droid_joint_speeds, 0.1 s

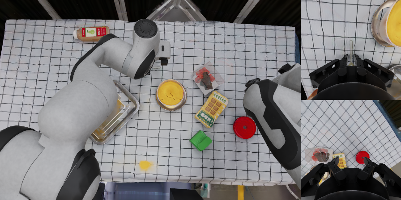R joints -24 10 4 -129 -1 139 -22, 507 -437 153, 0 0 -100, -67 -74 0, 85. L joints -20 48 -3 -87 3 135 17, 655 -17 26, 0 0 -100, -100 -7 0, 24. Camera 347 -50 911, 17 1 -99, 7 -100 0

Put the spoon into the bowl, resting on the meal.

[0.00, 0.00, 0.00, 0.00, 0.00, 0.00, 0.00, 0.00, 0.00, 0.03, 0.00, 0.01, 0.00, 0.02, 0.00, 0.72]
